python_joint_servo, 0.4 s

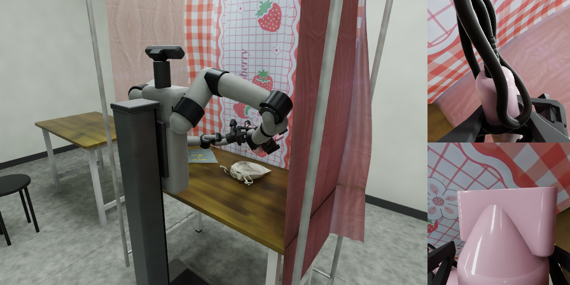R joints -44 76 -81 -124 112 -41 1, 458 -208 236, 95 21 -24, -4 -67 -74, 90. L joints -5 25 -37 -103 74 4 -35, 474 -93 246, 44 -81 38, -67 -2 74, 32. Camera -639 -755 651, 73 60 -34, 64 -77 0
right.servo_j([-0.776, 1.327, -1.422, -2.172, 1.960, -0.714, 0.014])
right.gripper.move(0.090)
left.servo_j([-0.083, 0.436, -0.643, -1.803, 1.299, 0.061, -0.605])
left.gripper.move(0.032)

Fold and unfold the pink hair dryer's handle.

right.servo_j([-0.783, 1.345, -1.435, -2.187, 1.960, -0.715, 0.022])
left.servo_j([-0.080, 0.434, -0.642, -1.805, 1.298, 0.051, -0.606])
left.gripper.move(0.000)
